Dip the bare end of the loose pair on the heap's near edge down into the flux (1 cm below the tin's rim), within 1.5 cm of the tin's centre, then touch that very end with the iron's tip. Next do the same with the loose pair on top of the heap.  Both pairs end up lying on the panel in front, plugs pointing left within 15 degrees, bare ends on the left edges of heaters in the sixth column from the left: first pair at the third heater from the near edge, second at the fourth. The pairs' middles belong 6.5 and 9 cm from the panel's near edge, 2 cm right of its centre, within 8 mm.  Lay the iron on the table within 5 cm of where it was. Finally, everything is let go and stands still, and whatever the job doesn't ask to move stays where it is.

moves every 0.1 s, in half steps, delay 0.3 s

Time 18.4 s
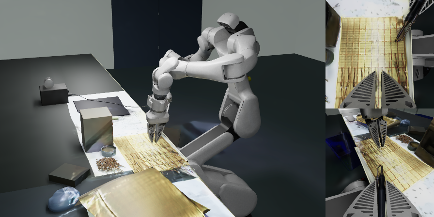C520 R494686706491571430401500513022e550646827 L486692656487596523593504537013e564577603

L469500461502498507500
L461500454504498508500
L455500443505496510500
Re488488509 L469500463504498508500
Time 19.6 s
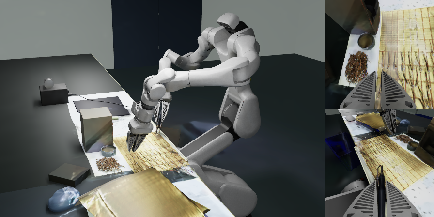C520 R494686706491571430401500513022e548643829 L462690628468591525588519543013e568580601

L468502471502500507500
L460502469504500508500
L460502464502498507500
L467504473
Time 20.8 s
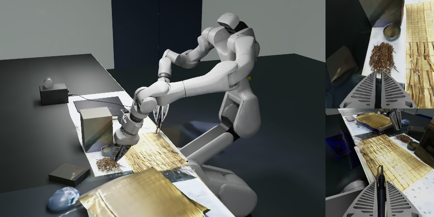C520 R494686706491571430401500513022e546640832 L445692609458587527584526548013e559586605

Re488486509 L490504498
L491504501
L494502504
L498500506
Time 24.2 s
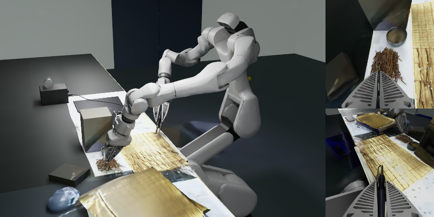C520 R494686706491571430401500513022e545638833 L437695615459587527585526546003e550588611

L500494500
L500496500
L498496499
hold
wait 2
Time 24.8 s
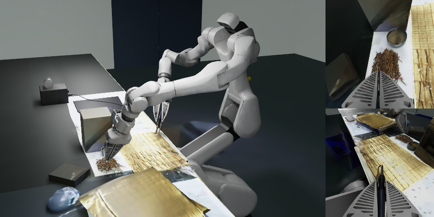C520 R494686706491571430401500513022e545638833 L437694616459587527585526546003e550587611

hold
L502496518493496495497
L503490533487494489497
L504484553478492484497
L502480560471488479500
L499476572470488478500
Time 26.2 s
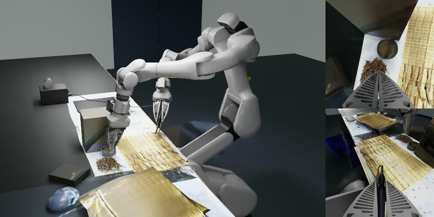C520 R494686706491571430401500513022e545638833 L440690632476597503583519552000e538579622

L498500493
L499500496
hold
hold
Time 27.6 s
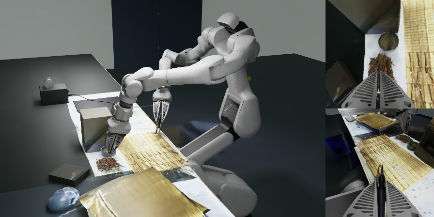C520 R494686706491571430401500513022e545638833 L439691622467593515590527534004e547581613

L502506477504512506500
L502506482504510506500
L502506488503508503500
L502504490503508503505
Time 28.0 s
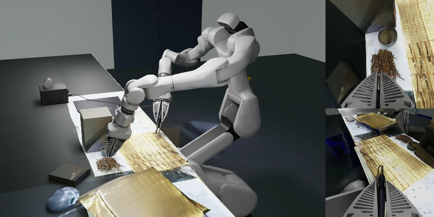C520 R494686706491571430401500513022e545638833 L439691617463590522591531526005e550583610

L499504491503508503505
L500504494503508503500
L499504496503508503500
L501504498501506503500
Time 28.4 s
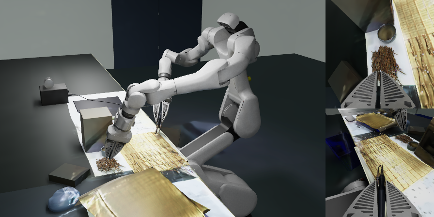C520 R494686706491571430401500513022e545638833 L439691613462589525592534522008e550585611

L501504503
L501502504
L501502504
L501502504
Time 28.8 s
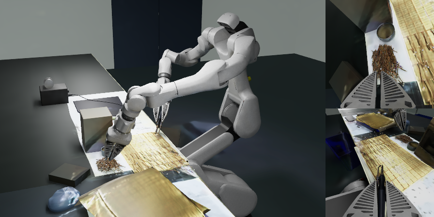C520 R494686706491571430401500513022e545638833 L439692612461588528592535518009e549586612

L501502504
hold
hold
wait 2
L495512513
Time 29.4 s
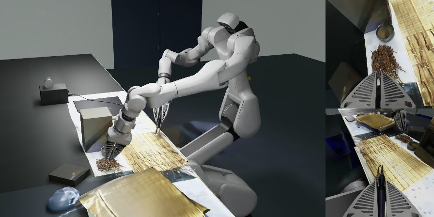C520 R494686706491571430401500513022e545638833 L439692612461588528592535518009e549586612

L490522522
L493524521503498499500
L494522517
L494520511
L494518511
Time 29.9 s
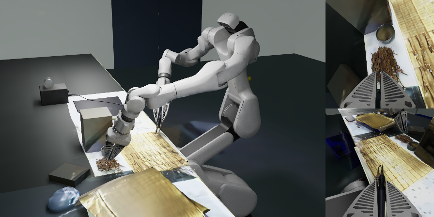C520 R494686706491571430401500513022e545638833 L438694615461587529592536517009e548587612

L497514509
L496514505
L497514501
L496514499
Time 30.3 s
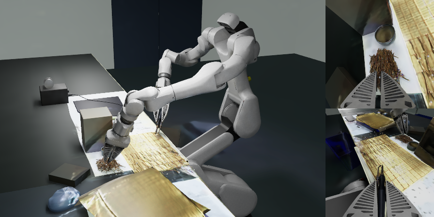C520 R494686706491571430401500513022e545638833 L437697618461587529592535518009e546589614

L497510501
L497510501
L498510499
L500506500
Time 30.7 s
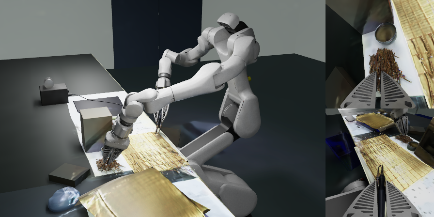C520 R494686706491571430401500513022e545638833 L436700618461587529592535519009e545590615

hold
L502504501
L502504501
L503504499
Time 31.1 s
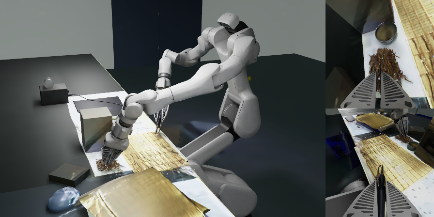C520 R494686706491571430401500513022e545638833 L435700618461587529592535519009e544591616

L503504499
hold
hold
hold
L504502501
hold
L502502501501500498490
L503502499501500498490
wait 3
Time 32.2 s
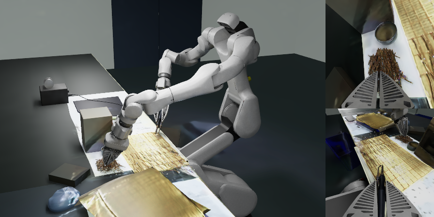C520 R494686706491571430401500513022e545638833 L435701618461587529592535519003e544591616

L504488501
L507474505
L504462512
L498454518
L495468513
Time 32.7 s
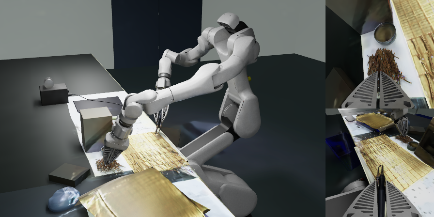C520 R494686706491571430401500513022e545638833 L436700619462588529592534518003e544590616

L497482503
L496492499
L496494499
L496494499
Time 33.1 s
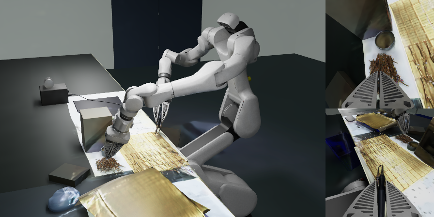C520 R494686706491571430401500513022e545638833 L437695622462588529592534518003e548587613

L496494499
L496494499
L496496499
hold
hold
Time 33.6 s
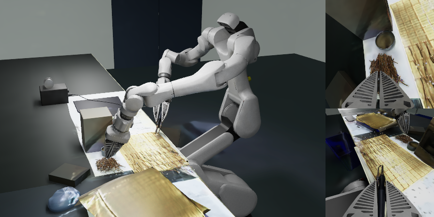C520 R494686706491571430401500513022e545638833 L437694622462588529592534518003e548587612

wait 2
L503496510495494496497
L505494521490490492497
L507488532483484488497
L507484534480478484497
L504480542478478484497
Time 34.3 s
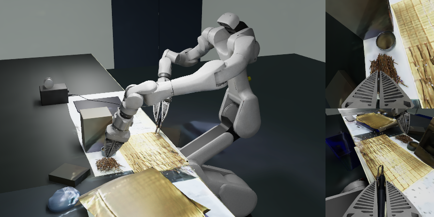C520 R494686706491571430401500513022e545638833 L437694623463589527592533521003e548586612

L505480544476478483497
L504480548476478483498
L501478549478478484497
L501484545479482486498
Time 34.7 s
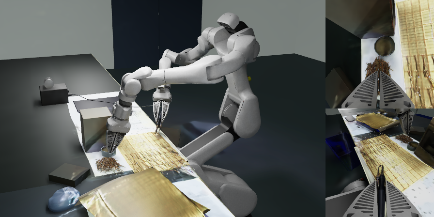C520 R494686706491571430401500513022e545638833 L439692630471595510591525532003e543581616

L499488538481482487498
L496506524488490493498
L491516512494498500498
L498522499e491500518
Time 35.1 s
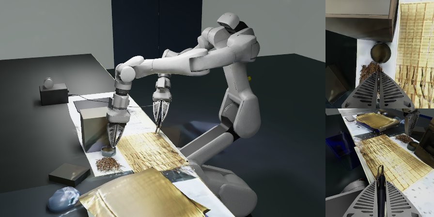C520 R494686706491571430401500513022e545638833 L442689638483598493588519543003e532577629

L499522496496498499498e491496518
L494508500
L492508504
L497514501
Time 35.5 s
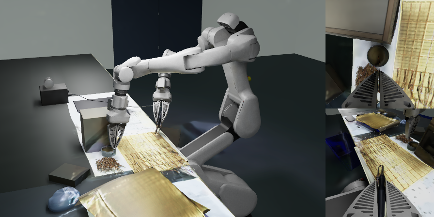C520 R494686706491571430401500513022e545638833 L442693640485598488587518545003e528577637

L497510501
L497510501
L497512501
L497512501
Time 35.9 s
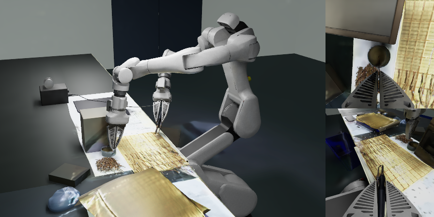C520 R494686706491571430401500513022e545638833 L441694640486598488587519546003e527578638

L499508502
L499504504e499494502
L497504503e499492502
L496500505
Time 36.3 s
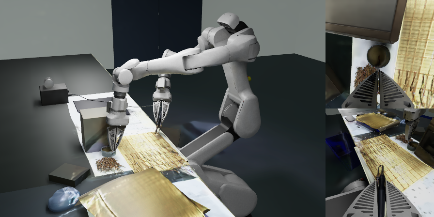C520 R494686706491571430401500513022e545638833 L441695640486598487587519546003e526578639

L499500504
hold
hold
hold
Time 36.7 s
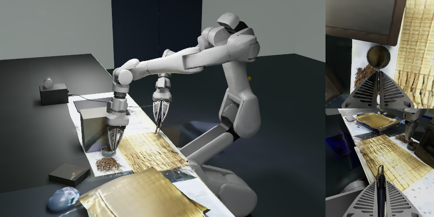C520 R494686706491571430401500513022e545638833 L441696640485598487587519546003e526578639

hold
L500502500
L500504500
L500504500
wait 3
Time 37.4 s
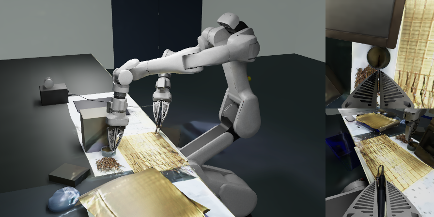C520 R494686706491571430401500513022e545638833 L441696640485598487587519545003e526578639

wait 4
L501504503
L501506503
L502506501
L501504503
hold
hold
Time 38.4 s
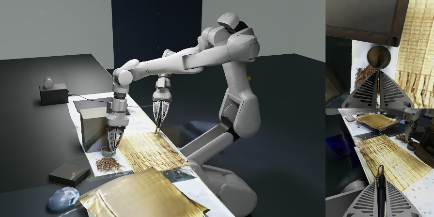C520 R494686706491571430401500513022e545638833 L441696640485598487587519545003e526578639

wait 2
L500490500497510501498
L496478499493518502498
L491474497490526505498
L479474493485532507498
L477478492485534507498
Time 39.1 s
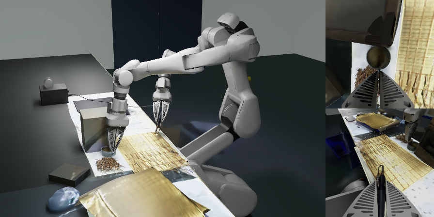C520 R494686706491571430401500513022e545638833 L441696640484598487589520542003e527578639

L477476494485534507498
L479484493484534509498
L482492496484534509498
L484496496483534507498
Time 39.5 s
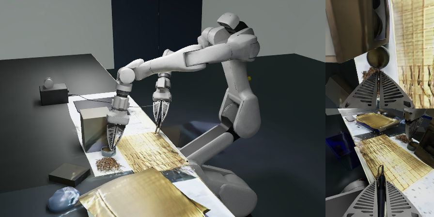C520 R494686706491571430401500513022e545638833 L439694640478596482595525520003e528574636

L484496496483534507498
L485496499487530506498
L488496498490524505498
L489498496494514504498
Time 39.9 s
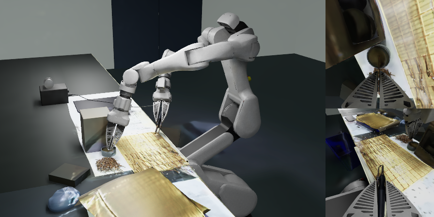C520 R494686706491571430401500513022e545638833 L436694639470593478595530494003e530573633

L492500499497506503498
L494502498
L496506499
L496504499
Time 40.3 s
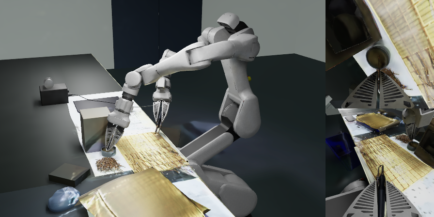C520 R494686706491571430401500513022e545638833 L435695639465591478593531480003e531572632

hold
L497498497
L497496497
L497496497
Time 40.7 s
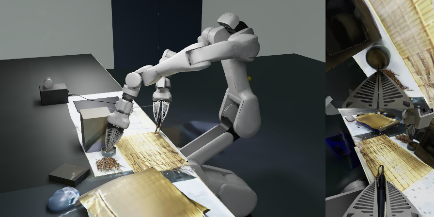C520 R494686706491571430401500513022e545638833 L435696639464591477593531479000e531573632

L500500500
hold
hold
hold
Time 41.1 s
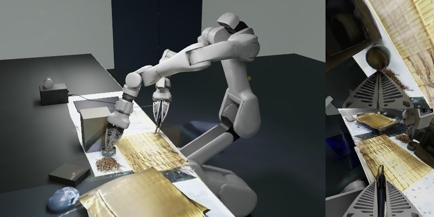C520 R494686706491571430401500513021e545638833 L434696639464590477593532479000e531573632

hold
L501500504
L500498506
L500498511
L500498513
L500498511
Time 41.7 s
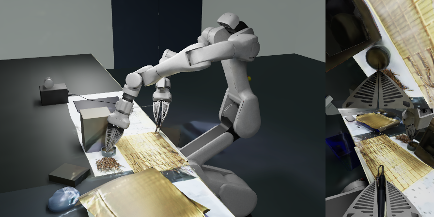C520 R494686706491571430401500513021e545638833 L435696639464590477592532479000e531573632

L500500506
L501500504501500498514
L501500503501500498510
L501498503502500501508
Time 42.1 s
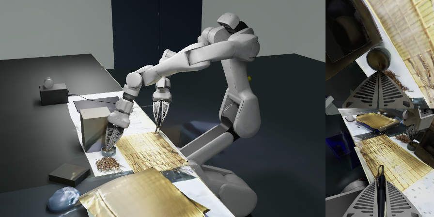C520 R494686706491571430401500513021e545638833 L434696640463590477592532479000e530573633

L501498504
hold
hold
L499492496503502497500
